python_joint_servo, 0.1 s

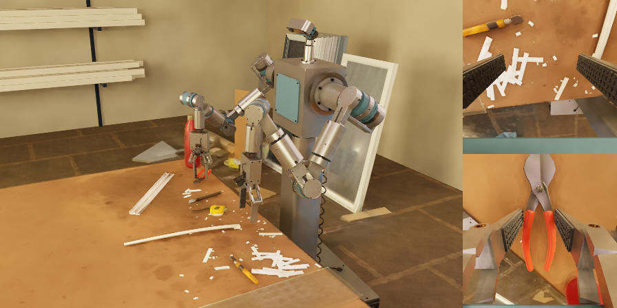R joints 140 -82 -112 -86 29 129 -29, 401 -232 28, 0 0 -100, 83 -56 0, 45. L joints -123 -79 109 -117 -33 140 -37, 421 393 134, 4 -3 -100, -1 -100 3, 92. Camera 947 1676 859, -32 -88 -34, -94 34 0
right.servo_j([2.436, -1.424, -1.952, -1.500, 0.504, 2.249, -0.499])
right.gripper.move(0.045)
left.servo_j([-2.154, -1.386, 1.906, -2.048, -0.571, 2.443, -0.649])
left.gripper.move(0.092)

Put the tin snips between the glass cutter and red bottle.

right.servo_j([2.421, -1.420, -1.959, -1.496, 0.499, 2.230, -0.498])
right.gripper.move(0.000)
